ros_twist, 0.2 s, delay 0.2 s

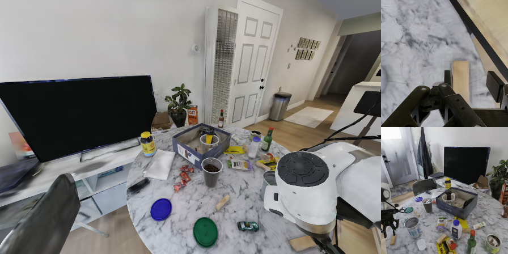R 210 153 61, -29 -38 -88, -82 57 3, 50. Camera 330 533 530, 65 -61 -44, -69 -72 -3

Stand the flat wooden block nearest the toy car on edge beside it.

twist: {linear: {x: 0.007, y: 0.006, z: -0.015}, angular: {x: 0.00, y: 0.00, z: 0.01}}
gripper: {position: 0.050}
